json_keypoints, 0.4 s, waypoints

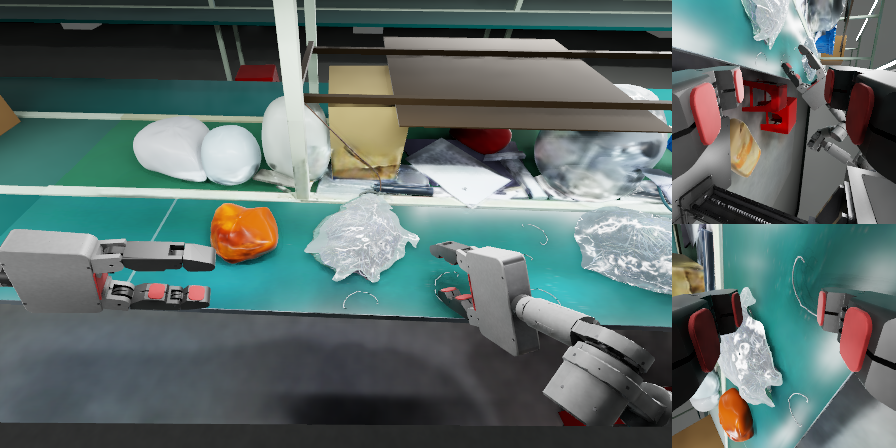R 616 -273 59, 71 13 -69, -66 -20 -72, 105. L 494 262 207, 19 -92 -33, 1 -33 94, 106. Base. Head 0 46. Camera 137 1 741, 69 0 -72, 1 -100 0
{"right": {"points": [530.4, -288.9, 141.4, 657.2, -260.5, 103.9, 574.7, -285.8, 13.7]}, "left": {"points": [470.9, 373.3, 246.8, 494.7, 241.4, 266.7, 493.3, 283.4, 147.9]}, "base": [0.0, 0.0, 0.000], "head": [0.000, 0.799]}

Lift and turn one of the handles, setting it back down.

{"right": {"points": [522.8, -256.9, 138.1, 652.9, -248.1, 101.3, 567.0, -260.3, 10.0]}, "left": {"points": [470.9, 373.3, 246.6, 494.6, 241.4, 266.7, 493.4, 283.2, 147.9]}, "base": [0.0, -0.2, -0.001]}
